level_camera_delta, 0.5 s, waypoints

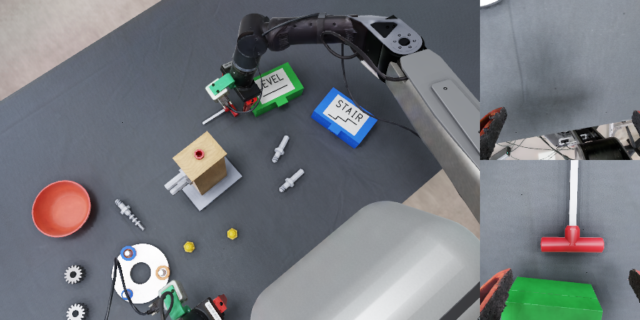R -8 856 419, -18 98 -12, -56 -1 83, 83. L -75 807 -100, 13 97 19, 80 -22 56, 100. Camera 919, 0 96 28, 100 0 0

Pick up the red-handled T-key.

R487533498500502501499
